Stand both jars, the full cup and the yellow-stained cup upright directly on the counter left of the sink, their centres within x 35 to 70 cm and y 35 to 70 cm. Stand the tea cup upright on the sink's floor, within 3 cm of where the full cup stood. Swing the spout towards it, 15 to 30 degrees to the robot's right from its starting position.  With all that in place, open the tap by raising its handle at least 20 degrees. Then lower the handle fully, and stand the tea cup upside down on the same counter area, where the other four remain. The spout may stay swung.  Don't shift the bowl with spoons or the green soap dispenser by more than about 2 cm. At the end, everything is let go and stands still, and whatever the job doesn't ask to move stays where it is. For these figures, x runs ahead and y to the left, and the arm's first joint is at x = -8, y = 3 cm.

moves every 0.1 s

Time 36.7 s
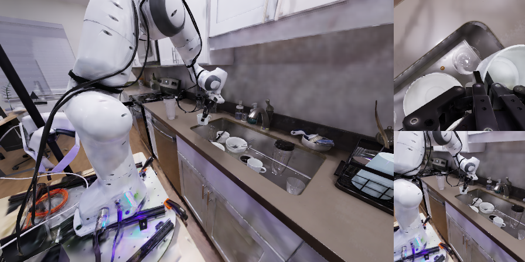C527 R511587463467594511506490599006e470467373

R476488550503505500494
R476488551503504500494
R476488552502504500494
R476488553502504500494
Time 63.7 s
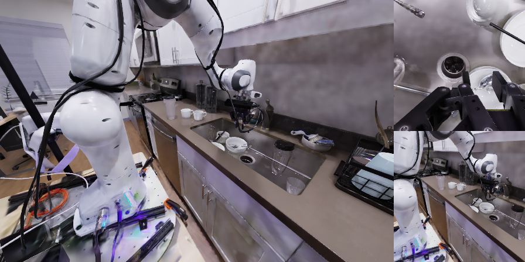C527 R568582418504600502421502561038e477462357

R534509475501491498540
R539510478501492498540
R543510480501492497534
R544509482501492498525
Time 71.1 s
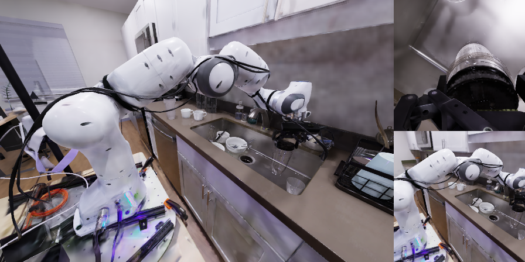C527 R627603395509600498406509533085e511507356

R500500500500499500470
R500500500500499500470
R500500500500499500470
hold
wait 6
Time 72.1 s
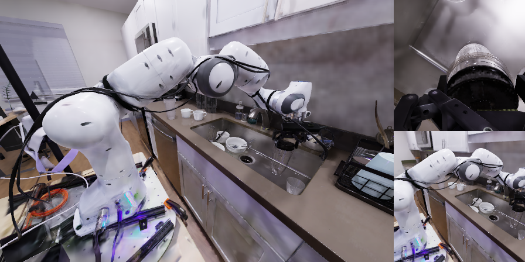C527 R627603395509600498406510533084e511507357

hold
hold
hold
R500493500
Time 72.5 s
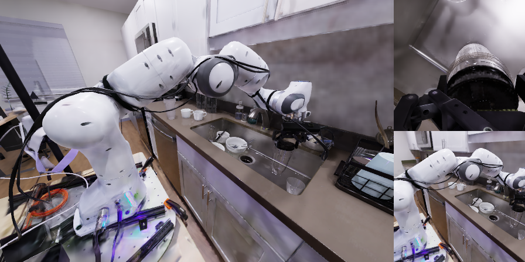C527 R627603395509600498406510532084e510506357

R500485500
R498468500
R497451500
R484437500
R470429501
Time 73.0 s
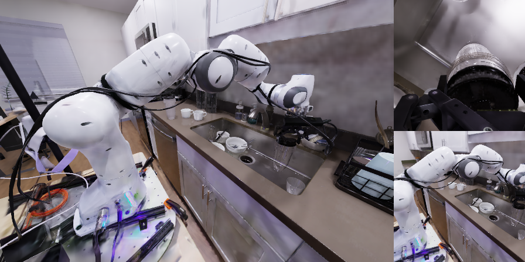C527 R628594395511599499406511532084e509502356

R455439500
R443451498
R439463497
R438470496
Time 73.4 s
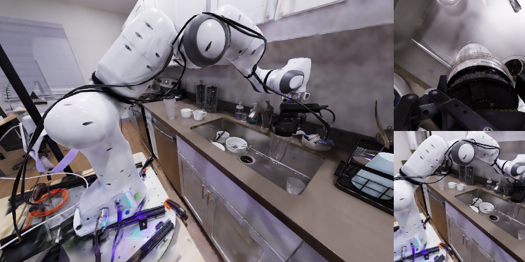C527 R618581397509600498405509530084e502486355

R438472496501502500490
R440473496
R440471496
R439470497502502499490
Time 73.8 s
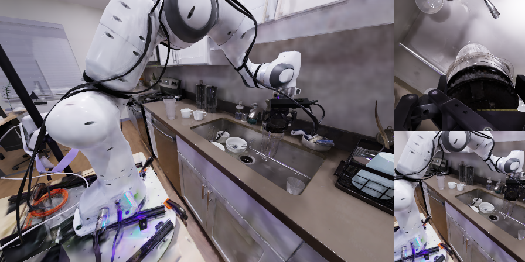C527 R604576396508600498405508530084e493473353

R441470498502502499490
R440469499502502499490
R440469499501503499490
R442470500501503498490
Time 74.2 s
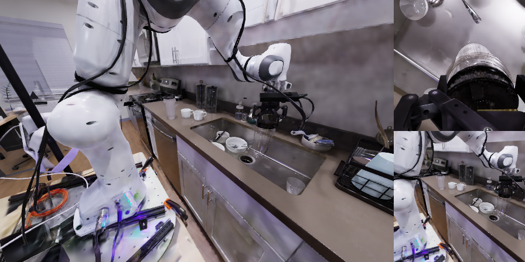C527 R591569397507600499405507530084e483463350

R441471501502502498490
R441472502502502498490
R443473503502502498490
R443474506502502497490
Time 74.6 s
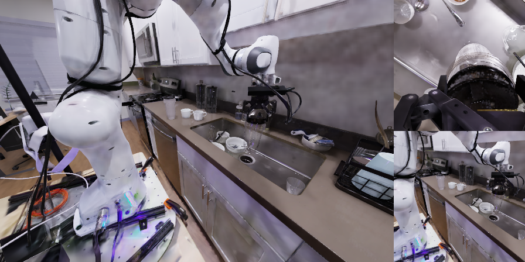C527 R578563398506600499405506530084e472456347

R443475510502502497490
R445477511501502497490
R445479515501502497490
R446481517501502498490
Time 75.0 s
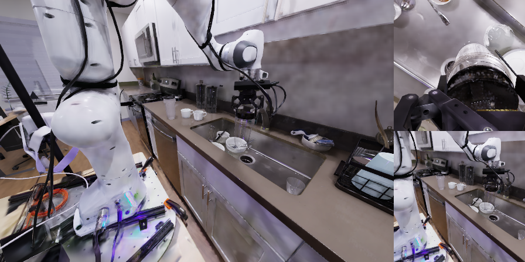C527 R564558403506600500405506530084e463451345

R449483517501502498490
R450485519501502498490
R451486521501503498490
R452487522501503498490
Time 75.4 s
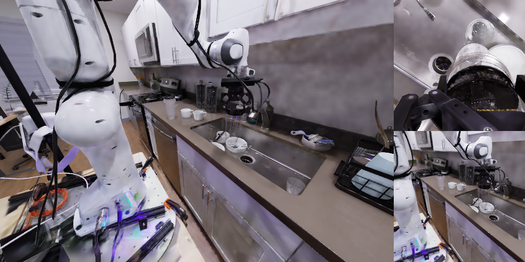C527 R552556410507600500405506530084e456449343

R453488524501503498490
R453489525
R455490524
R456490525
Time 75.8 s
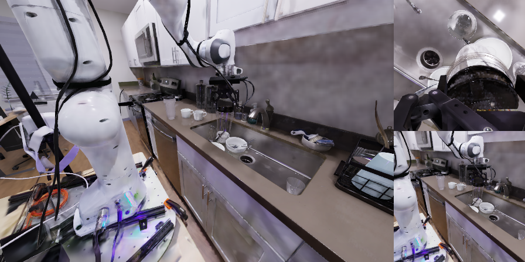C527 R541555419507600501405506530084e451448343

R456490525
R457490524
R456490524
R456489524
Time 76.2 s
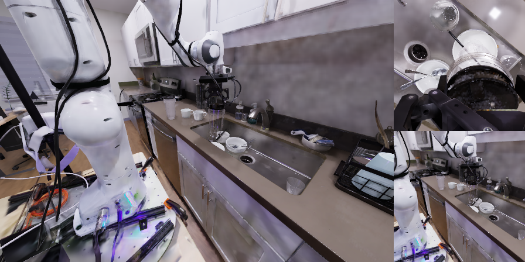C527 R530554429507600502405506530084e449448344

R458489522500502499490
R458489522
R459489523
R460489523
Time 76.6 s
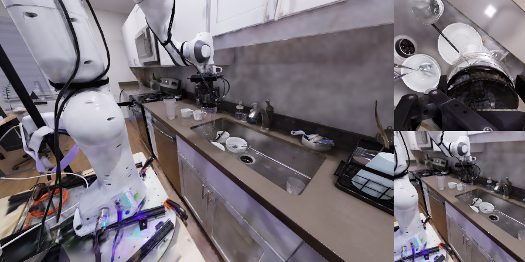C527 R518553438507600502405506530084e447447345

R459489525
R460488526
R462487526
R463488528
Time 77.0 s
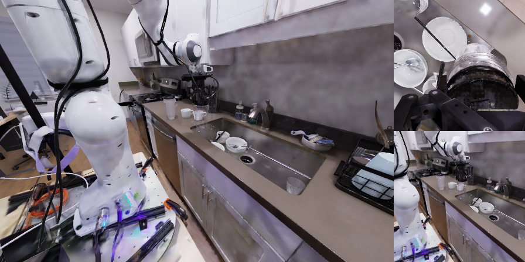C527 R507552446507600502405506530084e445447346

R463489529500502499490
R465491530
R465492531
R465492532
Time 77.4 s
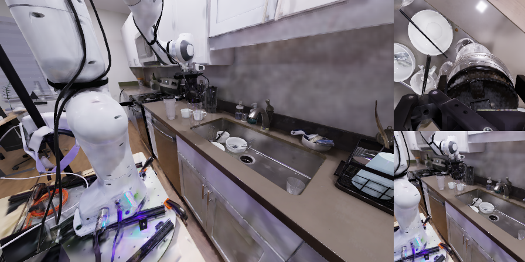C527 R496550455507600503405505530084e444448348

R465492532
R465492533
R464492533
R465493532
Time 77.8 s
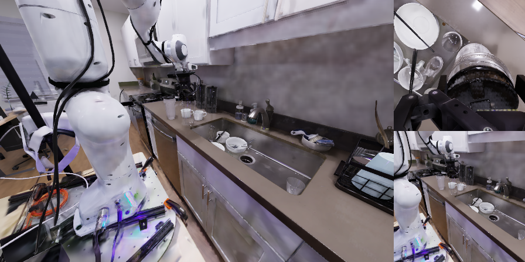C527 R485549464507600503405506530084e446449352

R465493533
R464493534500503500490
R465492534
R464492534
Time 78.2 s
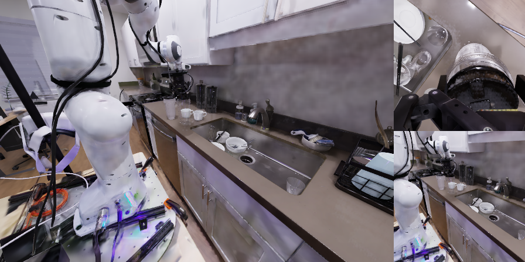C527 R475549473506600503405505530084e447451357

R465492533
R467492531
R475493524
R480497520
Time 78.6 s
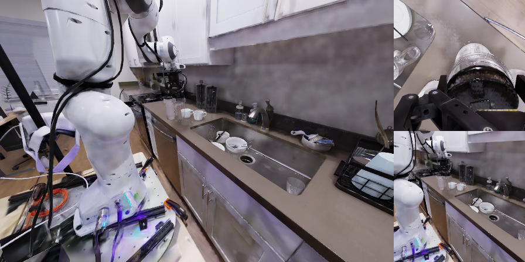C527 R466548481506600503405505530084e448453363

R484499517
R485501515
R486500513
R488499510
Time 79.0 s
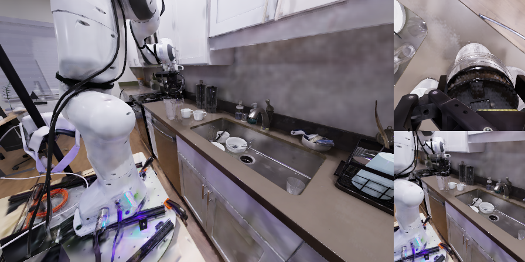C527 R462550485506600503405505530084e449455366

R491499507
R493500504
R495501502
R495503502
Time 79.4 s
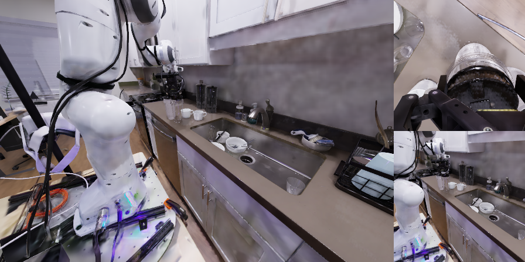C527 R462552486506600502405505531084e450456368

R495503502
R495500503
R495498503
R495495503
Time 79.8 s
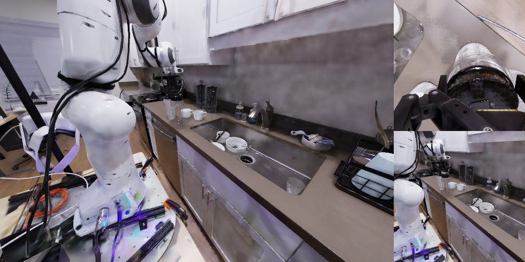C527 R462554485506600501405505531084e451456368

R495494503
R495494504
R495494504
R495494503
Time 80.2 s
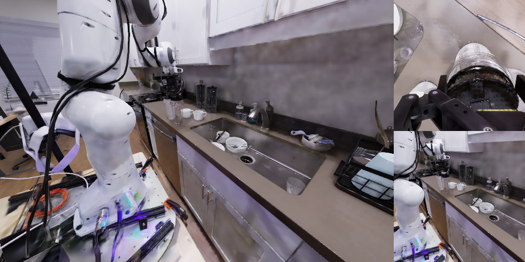C527 R461554486506600502405505531084e450456369

R497495502
R499497500
R501498499
R502499498
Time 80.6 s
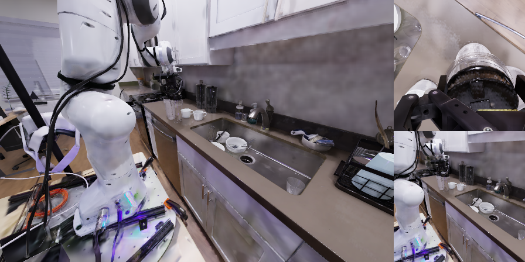C527 R460553487507600503405505532084e450456369

R502499498
R502499498
R502499498
R501500498
R501500498
R501501498
R501501498
R501501498
R501501498
R500501498
R500501498
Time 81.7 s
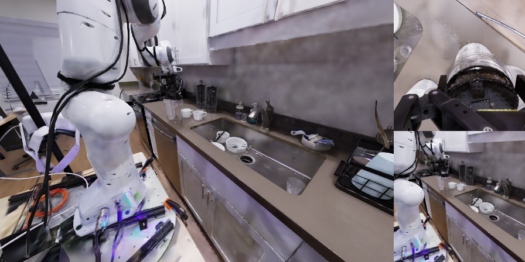C527 R460552486507600503406505532084e450456368

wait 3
R500502500
R500504500
R500506501
R500507501
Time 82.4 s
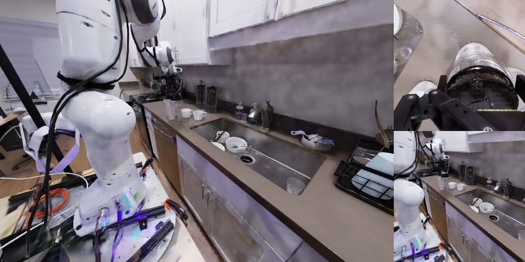C527 R460553486507600502405506532084e450456368

R500508502
R500509502
R500509503
R500509503
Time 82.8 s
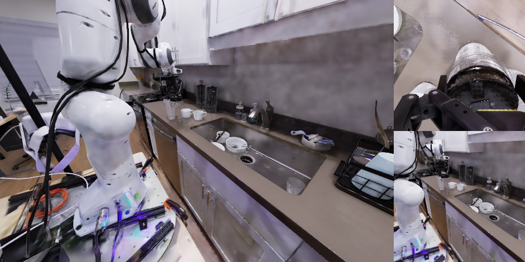C527 R460555485507600502405506532084e450456368

R500509504
R500510504
R500509505
R499508505
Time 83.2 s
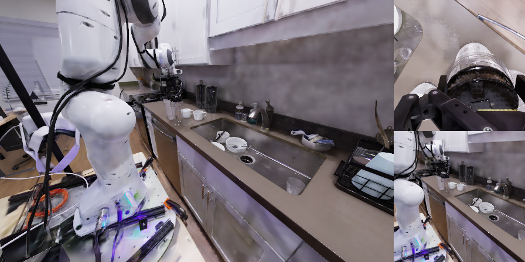C527 R461556485507600503405506532084e450456368

R499508504
R499508504
R499508504
R499508504
R499508504
R500500500
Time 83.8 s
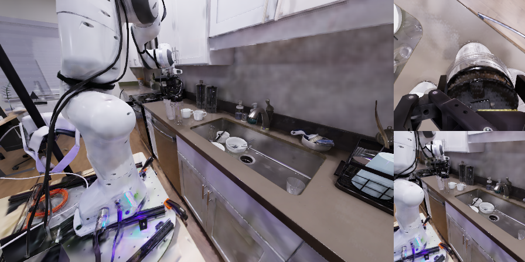C527 R461556485507600503405506532084e450456368

R500500500500500500490
hold
hold
R500500500500500500514
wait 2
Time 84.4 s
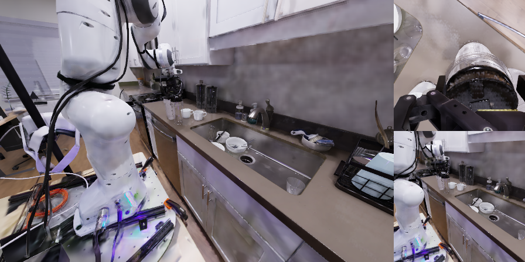C527 R461556486507600503405506532087e450456368

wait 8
R497496493
R495493487
R493477486
R491460485
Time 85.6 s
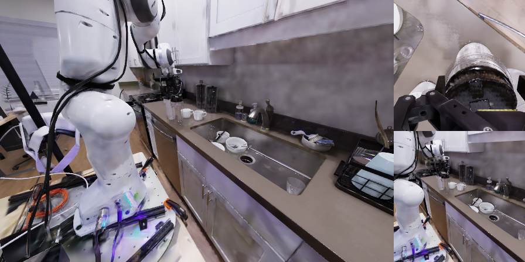C527 R461554485508600504405507532088e449455366

R495445479500499501500
R498438471499497502500
R508451462499495503500
R517467455499493503500
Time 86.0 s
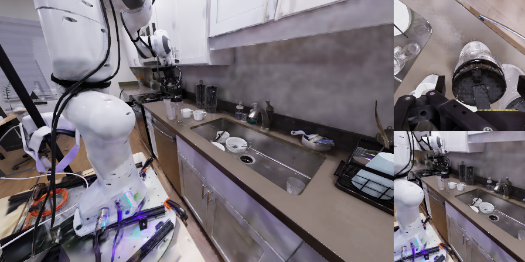C527 R462539480509599505405507530088e445451359

R523484452499492504500
R526496448498491504500
R527501449499491504500
R525502452500491504500
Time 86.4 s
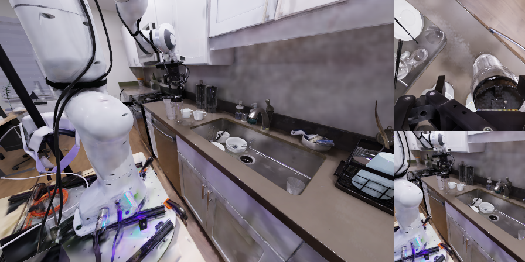C527 R471537468506600504403505523088e441448350

R525504454501491504500
R525506456502490504500
R525507458502490503500
R526510460502490503500
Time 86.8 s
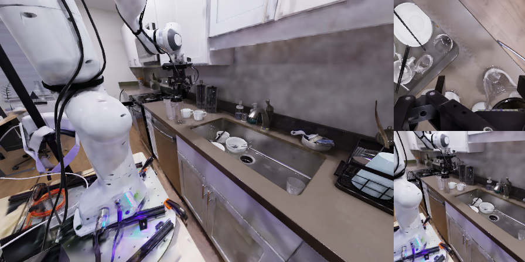C527 R480540457504600504401503515088e438446343

R526513462502490503500
R525515464502491504500
R526518467502491504500
R527521468502491504500
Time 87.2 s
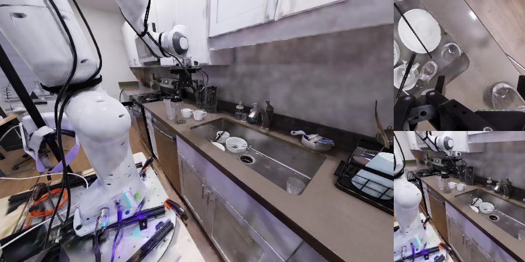C527 R489545447502600503400501507088e437446340

R526521471502491504500
R526522471503490504500
R526522472503490504500
R526522474502491504500
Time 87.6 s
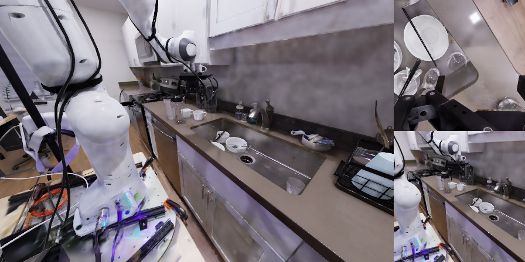C527 R499552438499600503400499498088e439446339

R527523475502491504460
R527524476502491505460
R527524478502491505460
R529525478502491505460
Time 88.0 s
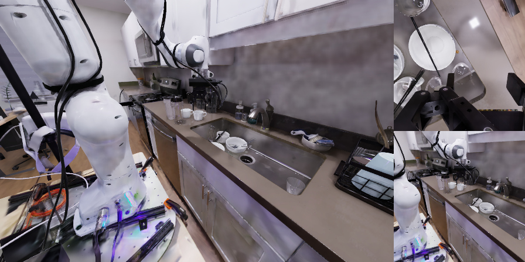C527 R508559430497600503401497490063e442446340

R530526478502490504464
R529526479503491504473
R529526479503491504483
R529526478503491504492
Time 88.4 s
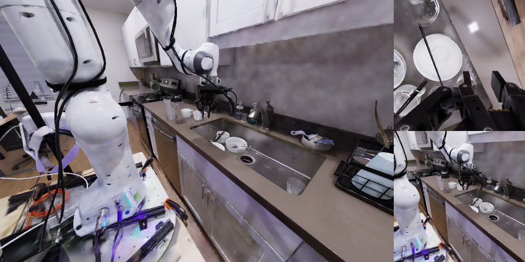C527 R517567422494600502402495482032e447447342

R529525479502491504500
R530525479502491504500
R531526479502491504500
R532524481503491504500
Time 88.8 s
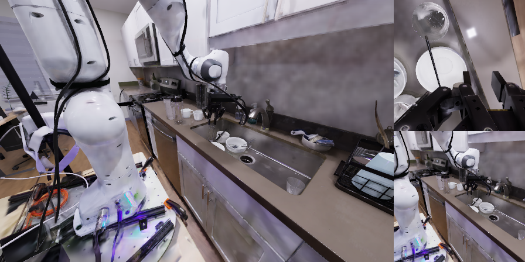C527 R525574414492600501404492474032e453448344

R534524482503491504500
R535524483503491504500
R535524484503491504500
R536525483503491504500
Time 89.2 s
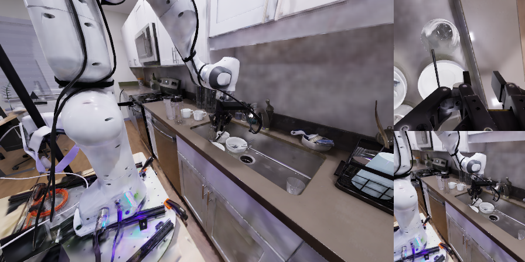C527 R534581406489599500407490466032e460451347

R537526483503491504500
R537525483503492504500
R537526483502492504500
R538526483503492504500
